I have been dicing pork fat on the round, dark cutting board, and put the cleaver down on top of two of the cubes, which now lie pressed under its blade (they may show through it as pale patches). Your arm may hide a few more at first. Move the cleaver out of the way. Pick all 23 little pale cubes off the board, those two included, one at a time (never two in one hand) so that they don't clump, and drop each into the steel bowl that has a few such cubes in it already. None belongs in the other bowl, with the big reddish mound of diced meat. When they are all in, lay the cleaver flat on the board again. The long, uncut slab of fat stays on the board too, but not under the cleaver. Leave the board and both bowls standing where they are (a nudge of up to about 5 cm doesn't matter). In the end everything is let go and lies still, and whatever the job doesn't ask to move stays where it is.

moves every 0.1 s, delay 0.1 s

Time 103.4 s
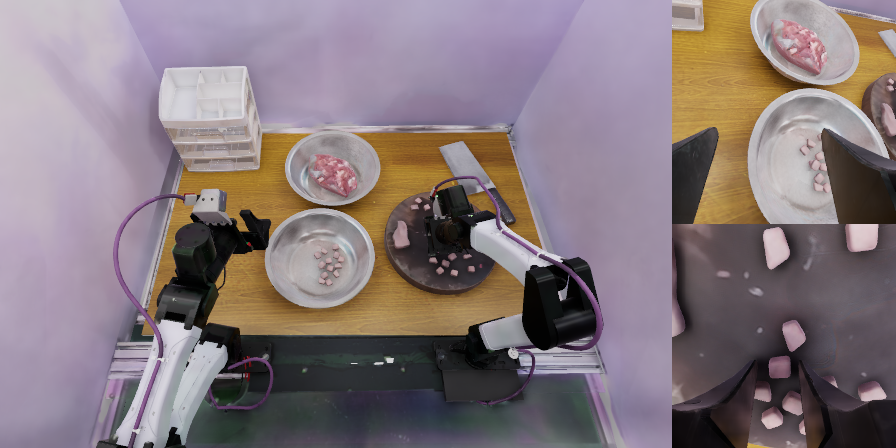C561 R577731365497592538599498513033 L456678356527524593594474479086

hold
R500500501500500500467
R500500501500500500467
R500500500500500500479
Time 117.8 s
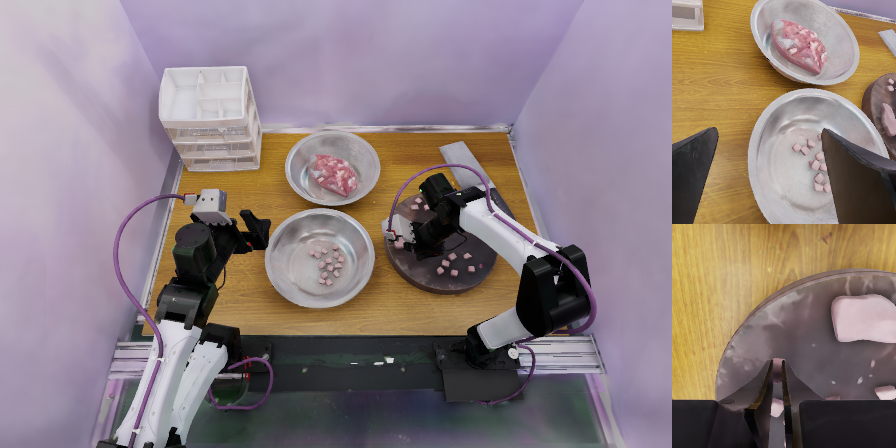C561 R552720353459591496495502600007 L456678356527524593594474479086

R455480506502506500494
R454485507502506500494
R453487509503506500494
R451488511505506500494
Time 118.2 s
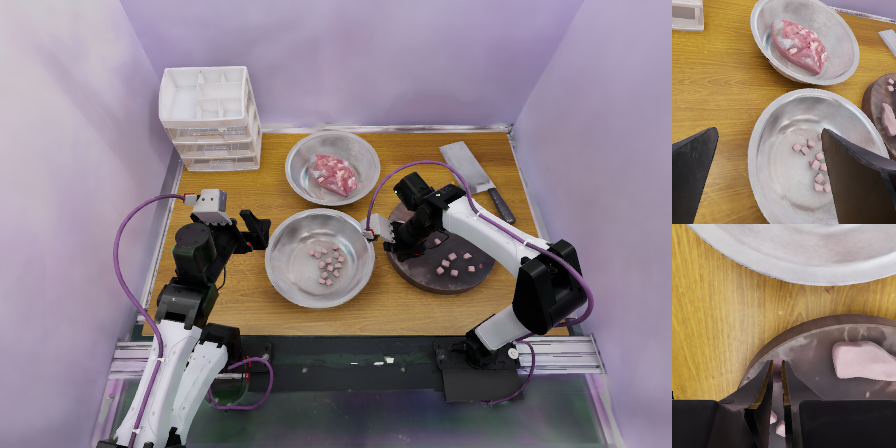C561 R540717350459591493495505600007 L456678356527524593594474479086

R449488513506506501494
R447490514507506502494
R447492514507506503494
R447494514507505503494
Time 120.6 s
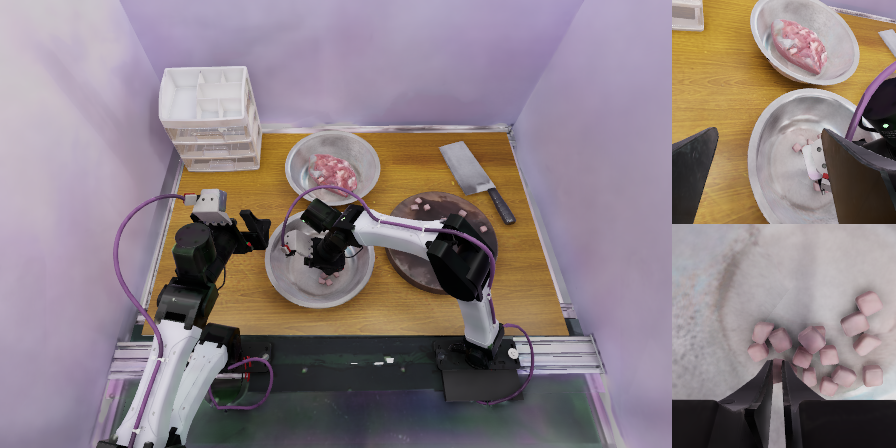C561 R495733348461592494498506600007 L456678356527524593594474479086

R479490511507502505494
R480489511507502505494
R480489511507502505494
R480489511507502505494
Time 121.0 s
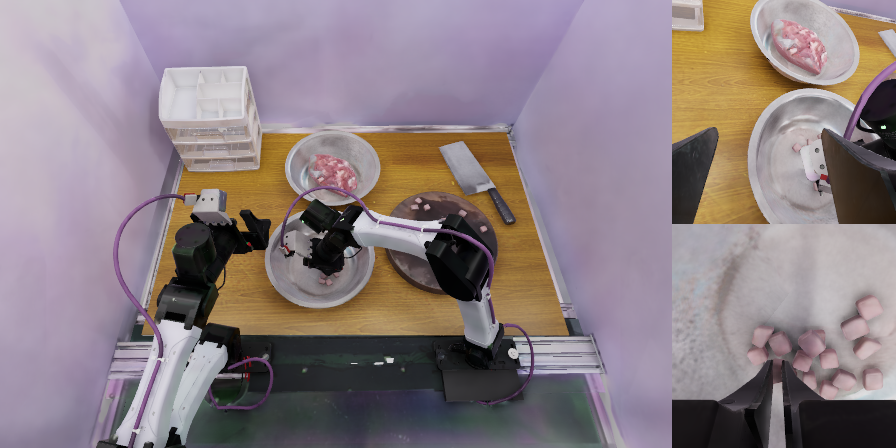C561 R494734348461592494498506600007 L456678356527524593594474479086

R482490510506502505494
R488494507504502504494
R495498504
R500500502
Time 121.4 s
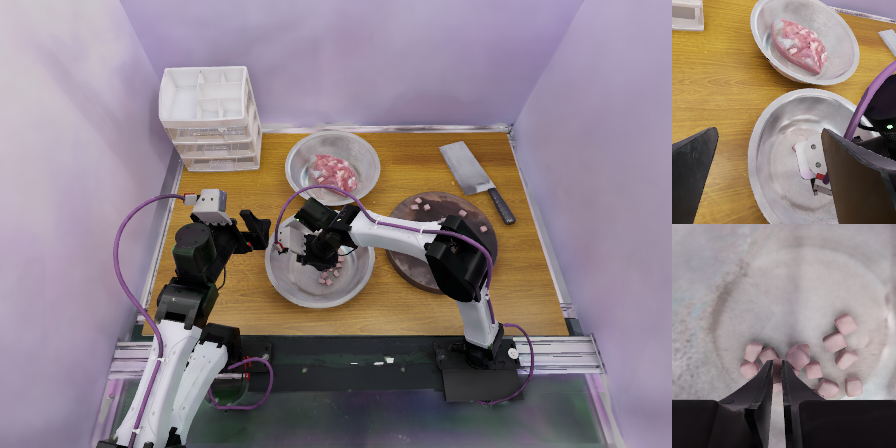C561 R489731350457590500499500600007 L456678356527524593594474479086

hold
R502501499
R502501499
R502501499
R502501499
R502501499
R502501499
R502501499
R502501499
R502501499
R502501499
R501501499
R501501498
R501501498
R501501499
R502501499
R501501499
R501501498
R501501498
R501501498499500499526
R501501499499500499526
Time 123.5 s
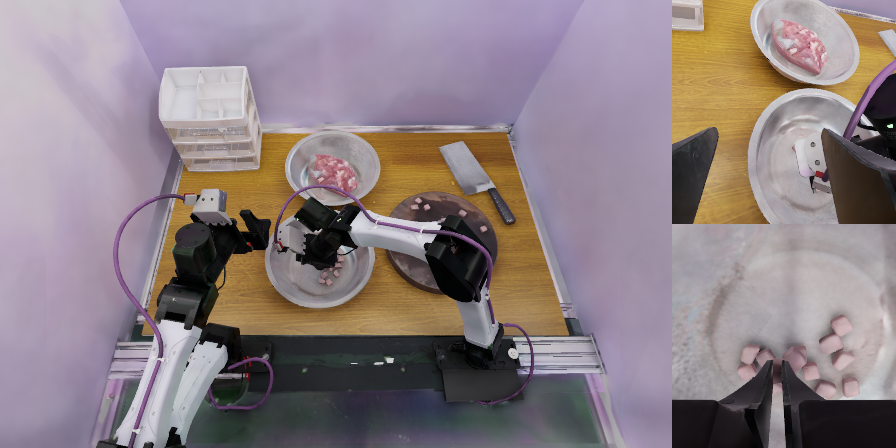C561 R489731351456590501500500600008 L456678356527524593594474479086

R501500499500500500523
hold
hold
hold
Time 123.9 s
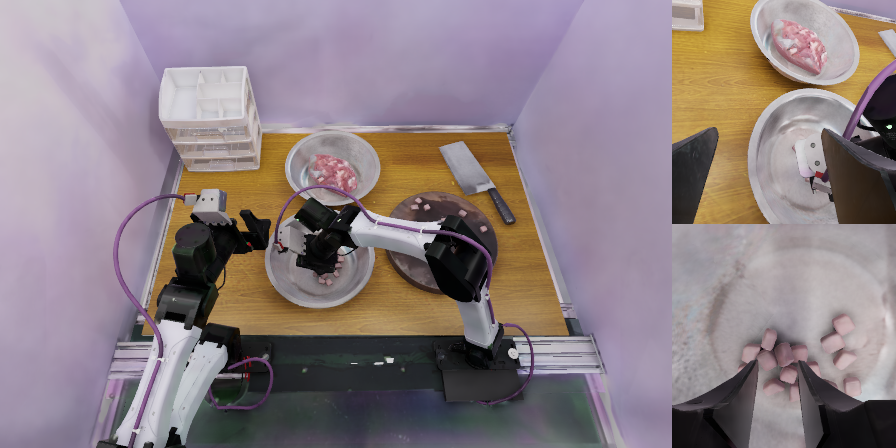C561 R490731351457590500500500600032 L456678356527524593594474479086

hold
R505489505500507500500
R511480509500514500500
R521470516500520499500
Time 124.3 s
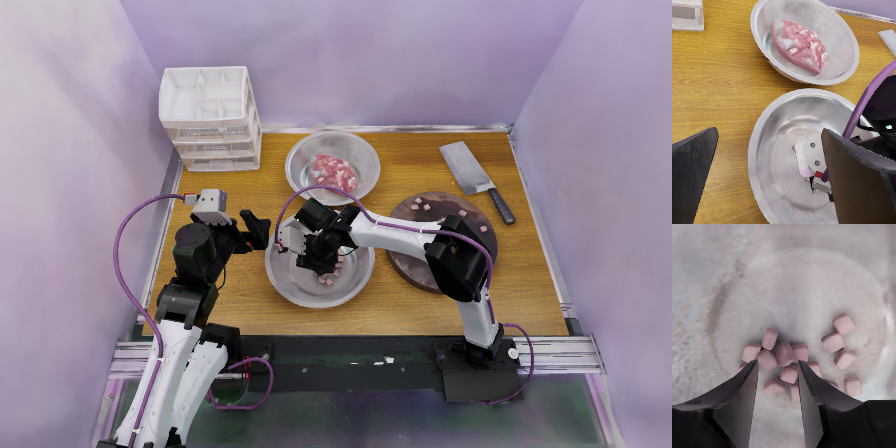C561 R490731350457590500502501600032 L456678356527524593594474479086

R529461523501524500500
R535459530502527500500
R538463532502528500500
R539472530501528498500
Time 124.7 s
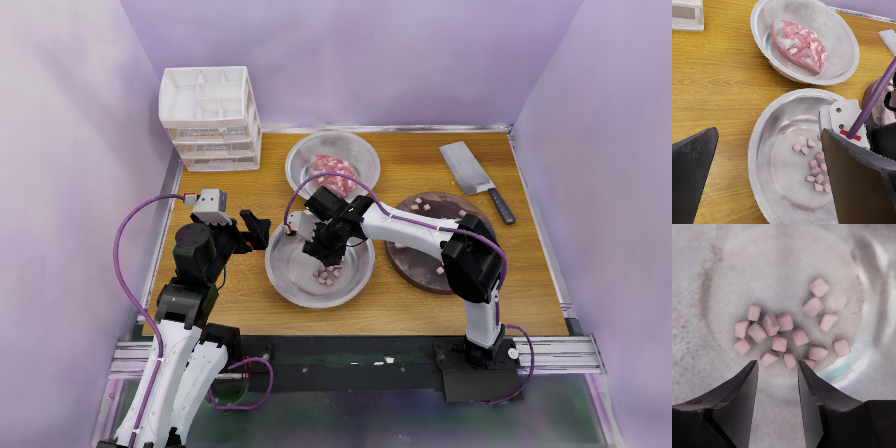C561 R497723356457590507521502598032 L456678356527524593594474479086

R540480527501527497500
R542484527501527497500
R543485527501527498500
R542484529502527498500
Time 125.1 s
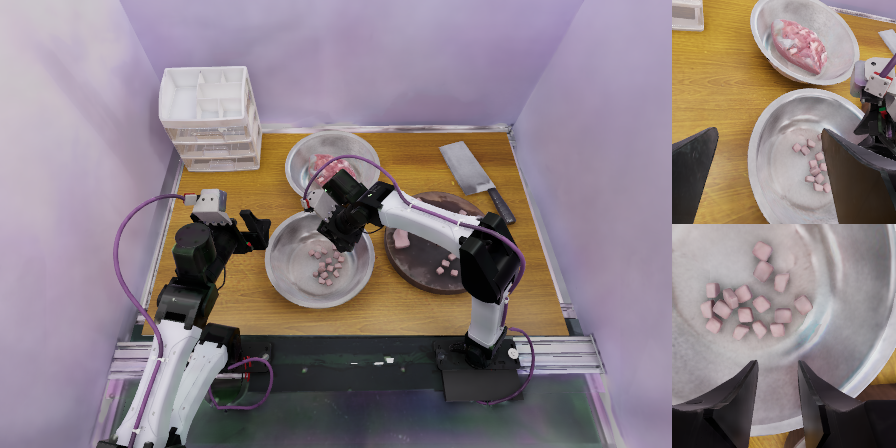C561 R508718364462591516544503590032 L456678356527524593594474479086

R541484530502527498500
R541486529502527498500
R542488528502527498500
R543489529502527498500
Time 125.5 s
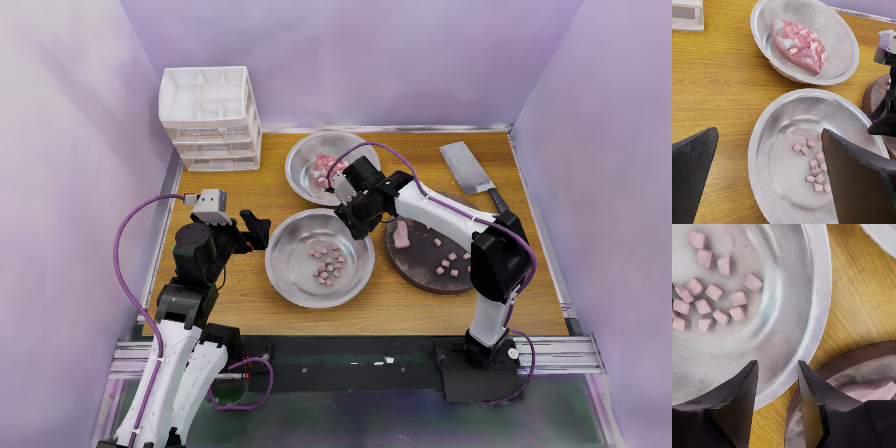C561 R520716372468592523564503577032 L456678356527524593594474479086

R543490529503527498500
R543492528502527498500
R543493528503527498500
R543495528502527498500
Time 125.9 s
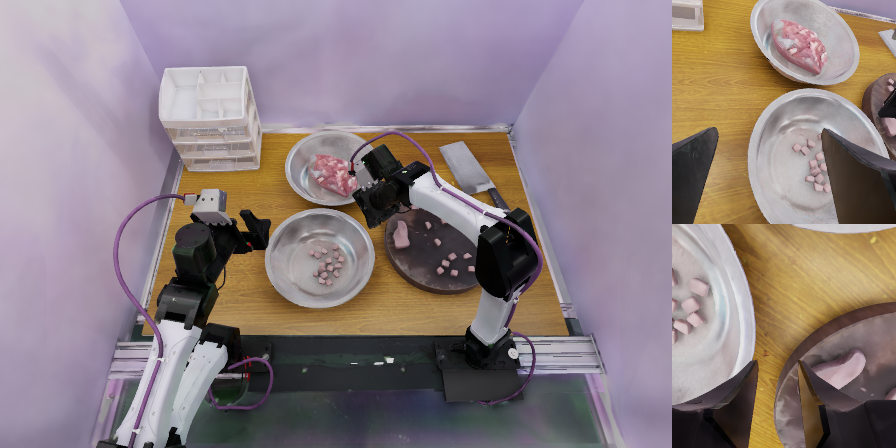C561 R532716380475592530581503559032 L456678356527524593594474479086

R543496528503528497500
R542498528503528497500
R542501529502527497500
R541505530502527497500
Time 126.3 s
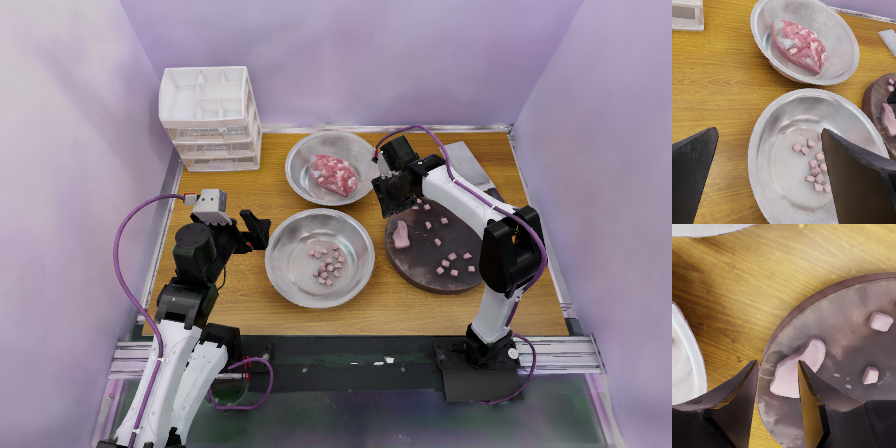C561 R544716387484592534593502538032 L456678356527524593594474479086

R541508531502527497500
R540513532502527496500
R536512533503525497500
R526506529504519497500
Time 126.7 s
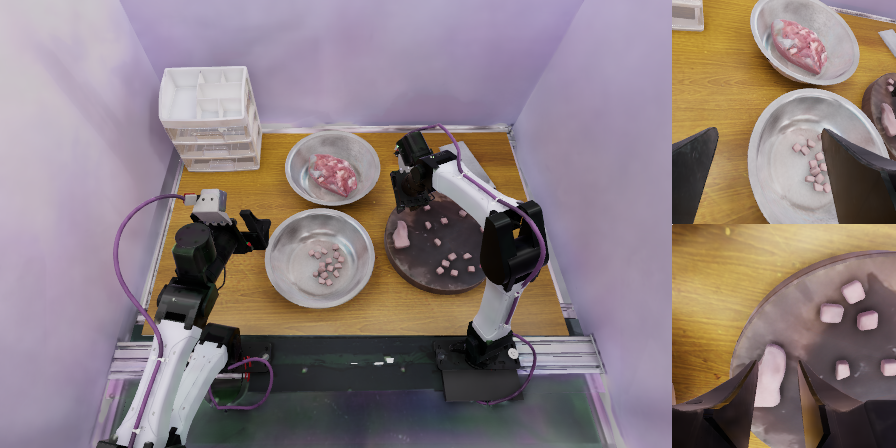C561 R556721392494594534599501515032 L456678356527524593594474479086

R521506529506513498500
R516505528507508498500
R515506527508505498500
R515508524506504498500
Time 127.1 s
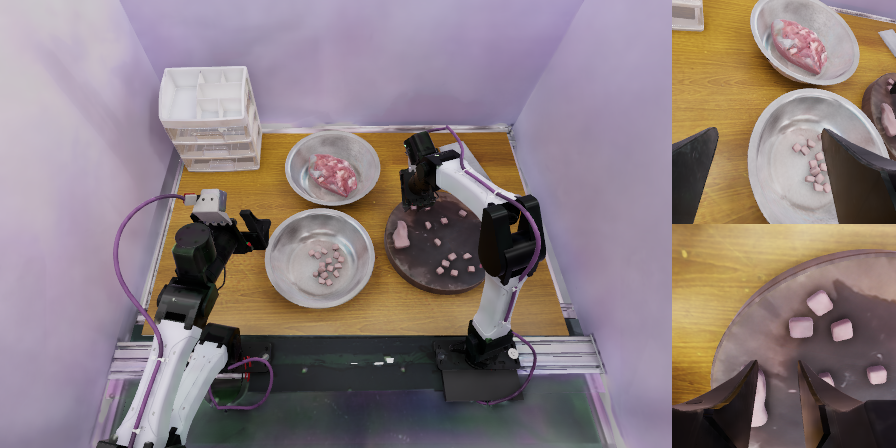C561 R562725395498594533600501504032 L456678356527524593594474479086

R512510519505503498500
R509512514504502497500
R507513511503501497500
R506514509503501497500
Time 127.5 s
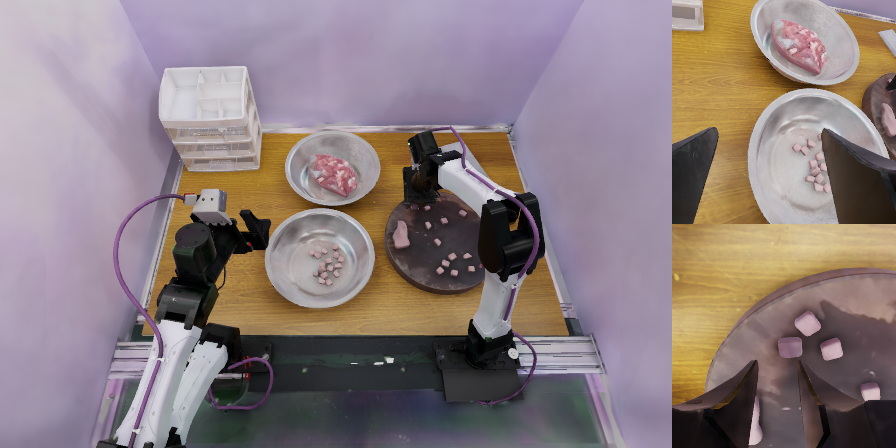C561 R564727398498593536600501502032 L456678356527524593594474479086

R506513509503501497500
R507513508503501497500
R507511508503501497500
R507508508503501497500
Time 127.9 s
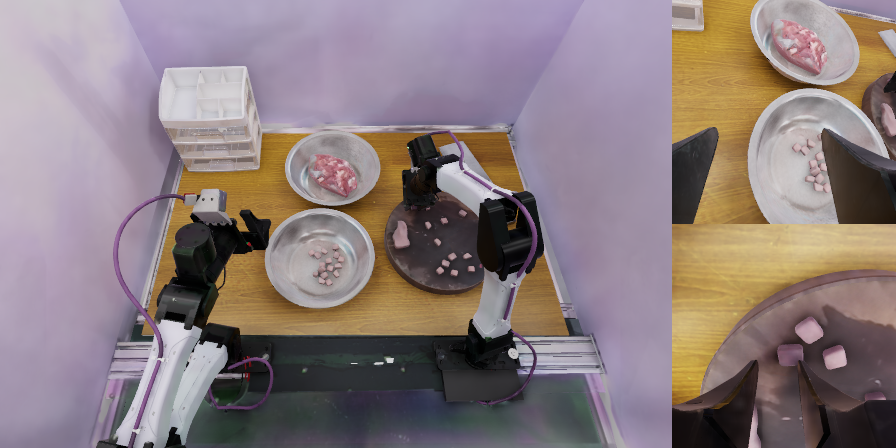C561 R564730399498593536600501502032 L456678356527524593594474479086

R507506508502501497500
R507505508502501497500
R507504508502501497500
R507503508502501497500
